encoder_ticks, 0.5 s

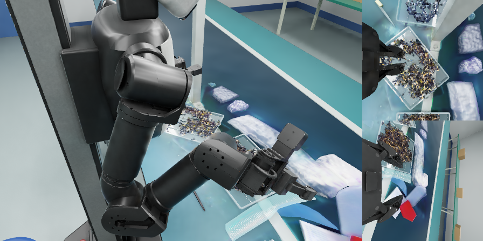R joints 20 -8 -27 -154 19 71 60, 372 -335 225, 77 21 -60, 27 -96 1, 92. L joints 23 48 5 -127 119 58 77, 246 295 57, 17 1 -98, 12 -99 1, 14. Camera -92 -696 812, 25 75 -61, 95 -32 0
2272,1958,1741,299,2263,2855,2728,92,2313,2592,2111,607,3398,2703,2927,14

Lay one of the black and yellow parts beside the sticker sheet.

2272,1958,1741,299,2263,2855,2728,92,2309,2625,2073,615,3375,2652,2892,14
